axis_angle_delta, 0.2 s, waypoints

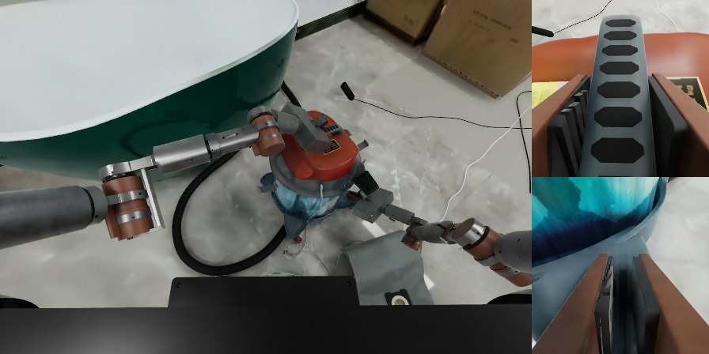R 622 -369 107, 63 57 -52, 67 -74 0, 8. L 656 -183 465, 36 -68 -64, -88 -47 -1, 25. Base. Camera 155 1 1065, 50 -1 -86, -1 -100 1

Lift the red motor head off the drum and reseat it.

right position: 0.1 -0.3 -0.2; rotation: -0.28 0.35 -0.89 1.1; gripper: 0.9
left position: 0.0 0.0 1.5; rotation: -0.92 -0.39 0.05 1.5; gripper: 0.0
base: 0.0 0.0 0.0
